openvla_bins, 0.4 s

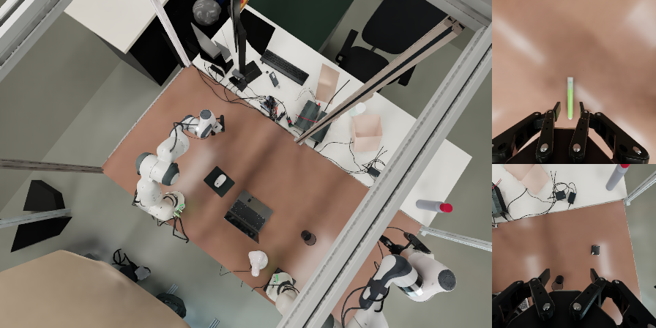R 747 427 1011, 10 4 99, 69 71 -10, 87. L -249 -277 1487, 0 8 100, 6 99 -8, 43. Camera 1528, 0 -9 -100

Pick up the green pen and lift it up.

128 128 128 128 128 128 255 128 128 128 128 128 128 128
